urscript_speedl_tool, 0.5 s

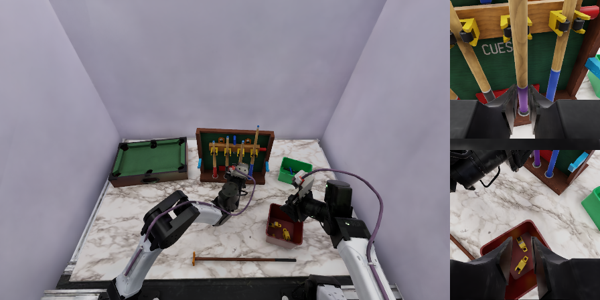R 220 659 357, -59 48 65, 74 1 67, 31. L 69 714 560, 22 -11 97, 98 4 -22, 14. Camera 840, 1 73 68, 100 -1 0

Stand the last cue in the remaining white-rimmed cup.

speedl(in_tool([0.000, 0.000, 0.000, 0.00, 0.00, 0.00]), a=5) # right
rq_move(164) # right
speedl(in_tool([0.001, -0.001, 0.001, 0.00, 0.00, -0.02]), a=5) # left
rq_move(255) # left
